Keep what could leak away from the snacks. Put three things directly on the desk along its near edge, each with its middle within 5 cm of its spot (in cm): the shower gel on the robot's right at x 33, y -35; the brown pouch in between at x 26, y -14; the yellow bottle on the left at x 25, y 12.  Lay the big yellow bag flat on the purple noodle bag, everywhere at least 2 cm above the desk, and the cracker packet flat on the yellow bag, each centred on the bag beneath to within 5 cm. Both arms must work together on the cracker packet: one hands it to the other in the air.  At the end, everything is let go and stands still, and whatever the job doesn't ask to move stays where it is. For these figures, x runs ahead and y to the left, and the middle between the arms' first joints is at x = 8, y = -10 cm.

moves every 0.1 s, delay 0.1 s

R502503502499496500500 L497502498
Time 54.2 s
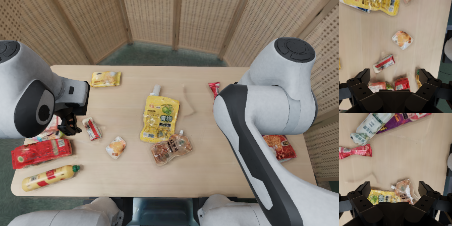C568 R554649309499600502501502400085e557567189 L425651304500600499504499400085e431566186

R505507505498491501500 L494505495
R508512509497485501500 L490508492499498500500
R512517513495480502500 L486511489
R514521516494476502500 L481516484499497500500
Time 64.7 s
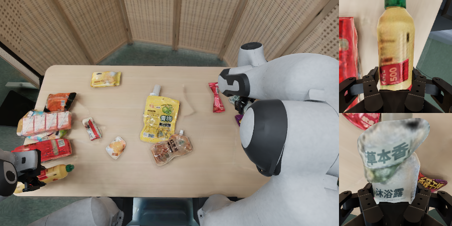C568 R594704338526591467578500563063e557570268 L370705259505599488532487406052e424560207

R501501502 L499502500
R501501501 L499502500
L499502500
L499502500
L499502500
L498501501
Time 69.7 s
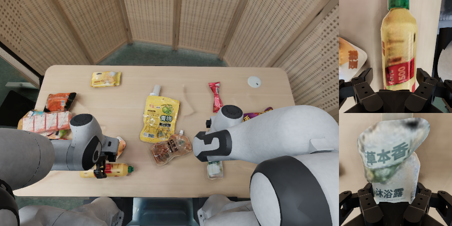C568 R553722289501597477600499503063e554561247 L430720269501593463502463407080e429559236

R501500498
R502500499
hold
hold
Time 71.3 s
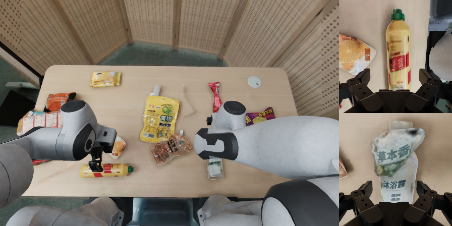C568 R552715291500597478600501503078e556559238 L431705276503593463500463407085e425558219

R474468522505505498486 L495485503499499503500
R466478523506506498490 L495491501499499503500
R471488515503505498500 L495493500498499503500
R466494516503505499489 L495494500498499503500
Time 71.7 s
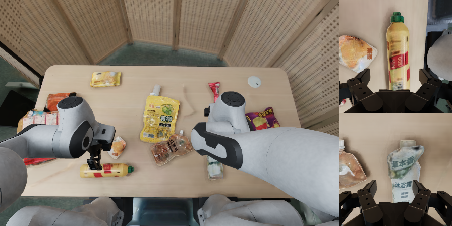C568 R545705299500599485600500500065e557558229 L431702277503593464500464407085e425559215

R463498519504506499488 L495494500499499503500
R458501524506507499491 L496495502499498503500
R465503519504506499500 L498496501500499503500
R465506519503506499488 L500497501
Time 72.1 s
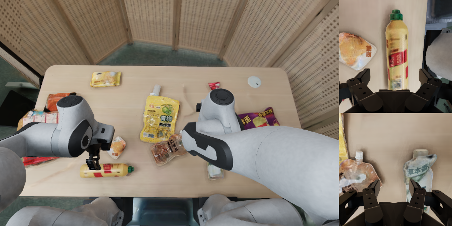C568 R535704304500600491600500495053e555558230 L430701277502593463501463407085e425559215

R467507519503506499488
R468507520503506499489
R469507518503505499500
R473506516502505499500
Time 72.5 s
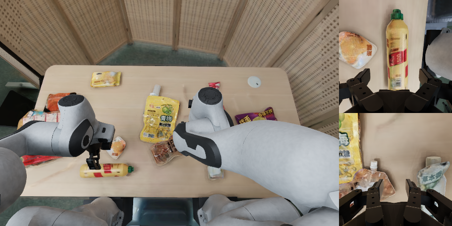C568 R528704309500600496600500491041e553559234 L430700277500593463502463407085e425559214

R480506512501504499500
R483506510501503499495
R485506509501503499495
R485505508501503499500
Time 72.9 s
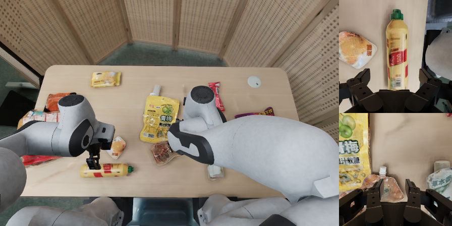C568 R524704311500600498599500489037e551559236 L430700277500593463502463407085e425559214

R485505508
R485505508
R486505508501502499500
R488505507
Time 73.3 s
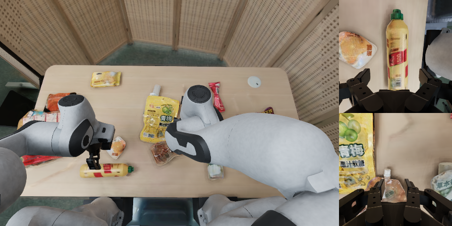C568 R521704313499600499599501488036e550559238 L430700277500593463502463407085e425559214

R490505505
R492505503
R493505502
R494505502
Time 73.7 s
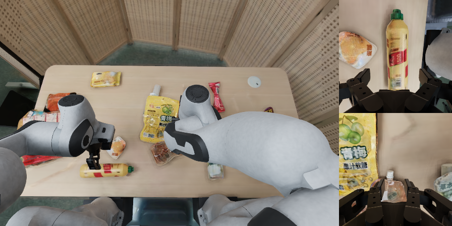C568 R520704314499600500599501487036e549559239 L430700277500593463502463407085e425559214

R494505502
R495504502
R497504502
R500502502
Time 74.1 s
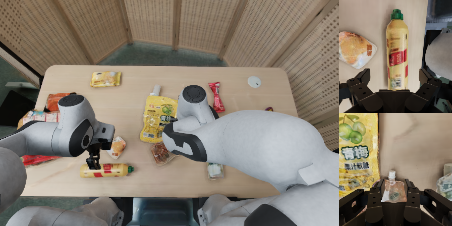C568 R518705314500600500599500487036e549560240 L430700277500593463502463407085e425559214

R502501502
R503499501
R502499500
hold
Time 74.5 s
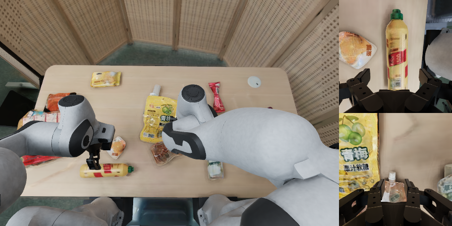C568 R518706315500600500599500486036e548560241 L430700277500593463502463407085e425559214

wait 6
R499507499500502500500
R497515499500504500500
R496529499500506500500
R495541498499507500500
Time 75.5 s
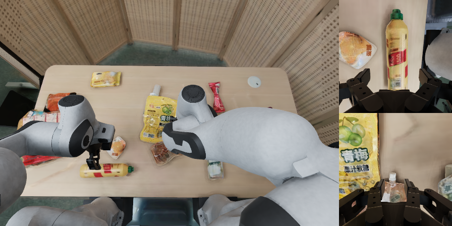C568 R518707315500600500599500485036e548560243 L430700277500593463502463407085e425559214

R496543497499506499500
R497540498499504499500
R497531500
R497522502
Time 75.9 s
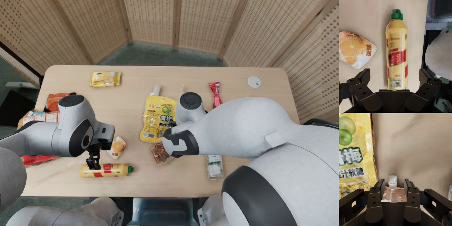C568 R517717314500600500598500480036e544563251 L430700277500593463502463407085e425559214

R497514504
R498508504
R498505504
R498504503
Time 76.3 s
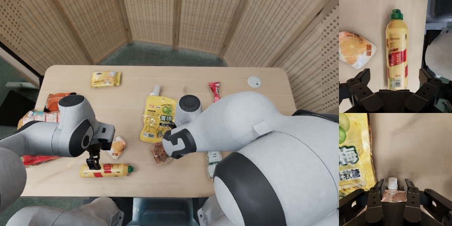C568 R517720314500600500598500480036e543565256 L430700277500593463502463407085e425559214

R498504503
R498504503
R499504502499501500464
R499503502499500500464
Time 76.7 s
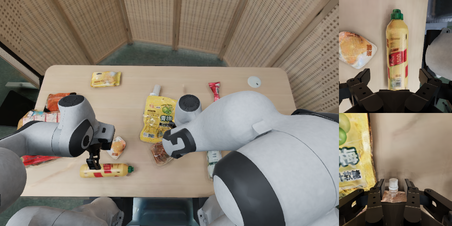C568 R517721314500600500598500479032e542565256 L430700277500593463502463407085e425559214

R500502501499500500468
R500501500500500500477
R500500499500500500484
R500500499500500500484
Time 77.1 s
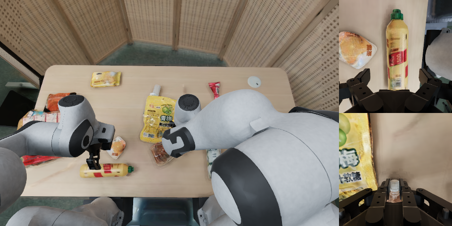C568 R517721314501600500598499479016e542565256 L430700277500593463502463407085e425559214

R500500499500500500484
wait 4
R500489499
R500478499
R500468499
R500459499
R500463499
R500471497
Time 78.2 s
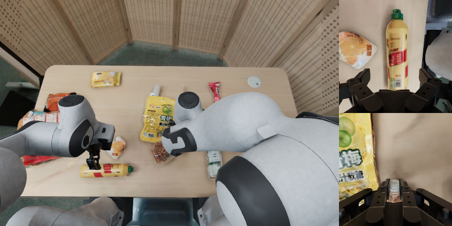C568 R517717315501600500598499479016e543564254 L430700277500593463502463407085e425559214

R501480496
R501487494
R502490493
R502490493
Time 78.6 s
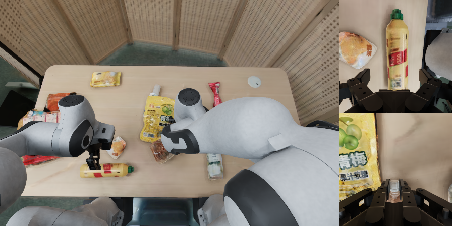C568 R516713316501600500598499479016e545562249 L430700277500593463502463407085e425559214

R501490494
R501492496
R502494498
R502498499
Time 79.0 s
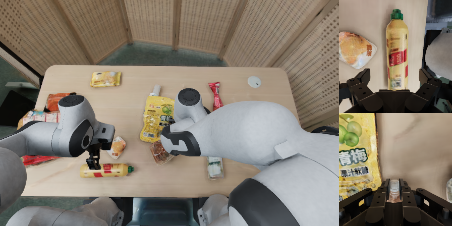C568 R516711314501600500598499479016e546562247 L430700277500593463501463407085e425559214

R502500500
R501502501
R500502502
R499502502
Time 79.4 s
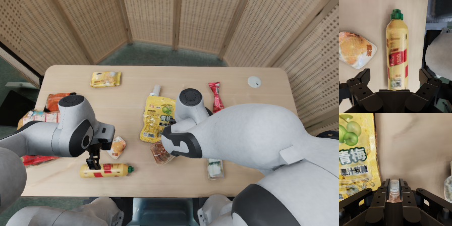C568 R517710314501600500598499479016e547561245 L430700277500593463501463407085e425559214

R499502502
R499502502
R499502502
R499502502
R499502502
R497502490
R496503478
R495503464
R494502454
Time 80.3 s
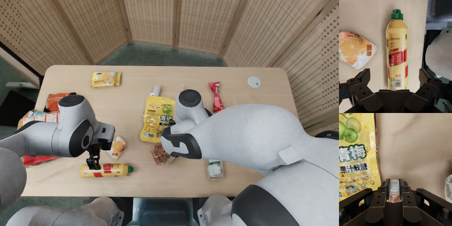C568 R516712310501600498598499480016e546561244 L430700277500593463502463407085e425559214

R494499454
R493499452503502501490
R493500451503502501490
R495500459503502501490
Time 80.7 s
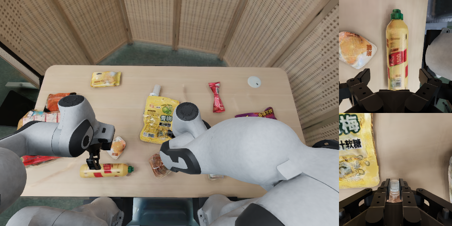C568 R515714297501600497598498481016e546560241 L430700277500593463502463407085e425559214

R497509471503502501490
R498518484503502501490
R499520492503502501490
R498521496
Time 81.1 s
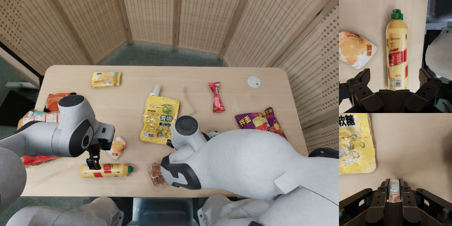C568 R514716291501600498598499480016e546560239 L430700277500593463502463407085e425559214

R498516498
R499511499
R499506502
R499502503
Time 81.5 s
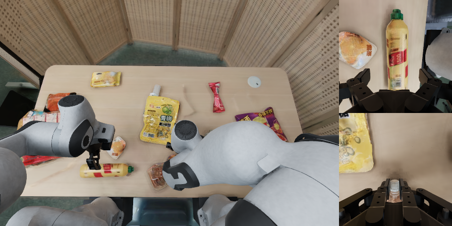C568 R514721289501600498598499480016e543561244 L430700277500593463502463407085e425559214

R499501503
R499501503
R500502503501501501520
R500502502501501500520
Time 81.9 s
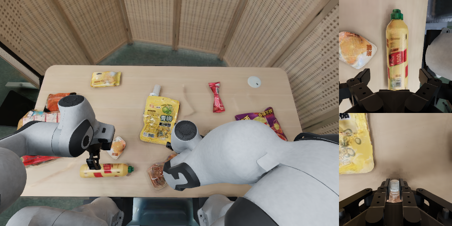C568 R514721290501600499598499480016e543561245 L430700277500593463502463407085e425559214

R500502500500501500520
R500501499500500500511
R499501499
R498500499
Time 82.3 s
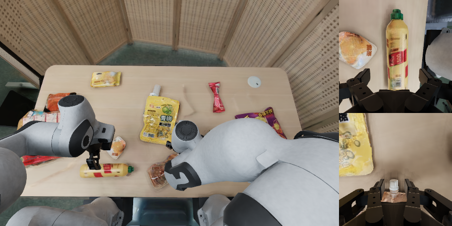C568 R514721290500600500598499479036e543562246 L430700277500593463502463407085e425559214

hold
hold
hold
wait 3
R500489500 L504501505500496500500
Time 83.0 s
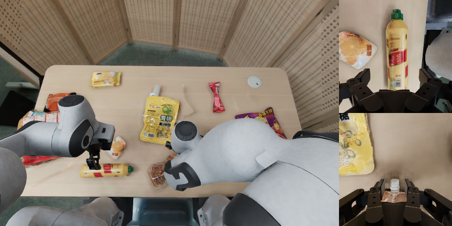C568 R514721290500600500598500479036e543562245 L430700277500593463502463407085e425559214

R501477500 L509501511501492500500
R501463501499499505500 L515502518501486501488
R502450503498498511500 L521502524501481502488
R502447502498497513500 L522502526501481503491
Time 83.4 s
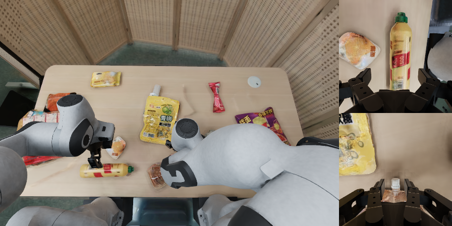C568 R513718291498600498598501478036e545561241 L431701279503594465507465407078e425559215

R504452512497496519500 L528503531501478503491
R507460520497496523500 L532503535501475504491
R509472530496496526500 L535504538501473504485
R509482538496496528500 L536504540500472504491
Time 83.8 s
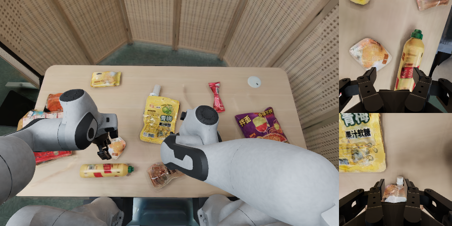C568 R515705297477597495596521480036e555558231 L438701289509595470530469410061e427558222

R505489530497497520500 L529504530499479503494
R505496534499497520500 L529504531499479503492
R504501537500497521500 L531505533500476503492
R502504529500498516500 L527503526500481502494
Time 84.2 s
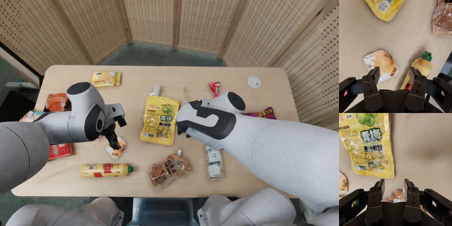C568 R517701306457590494589541481036e558559234 L444702296512596473547471417050e429558228

R507507535503499517500 L530504529500479502491
R507509538504500520500 L533504532501477502491
R508510543506501524500 L537504537501473503485
R512512547508502525500 L540504540501472503492
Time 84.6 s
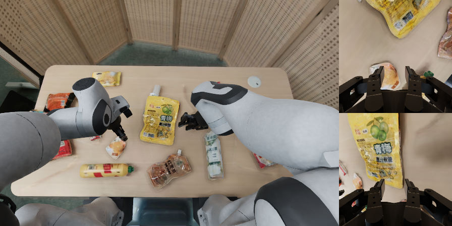C568 R517702317437578498577562483036e553561247 L451703306516597480565474429035e432559235

R516515549510503525500 L541505541501471503485
R516517548510503525500 L542505541501470503491
R514517546510503524500 L541506540501470502483
R513517543509503522500 L540506538501472502488
